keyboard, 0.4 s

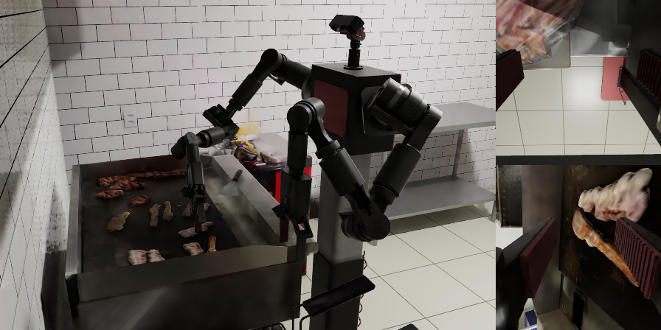R -154 687 1327, 15 54 -83, -26 83 50, 49. L 113 621 1048, -2 100 0, -35 -1 94, 86. Camera 756, 0 34 94, 100 0 0

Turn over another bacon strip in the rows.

R> a15 f8 s9 k5 q27 j33 z11
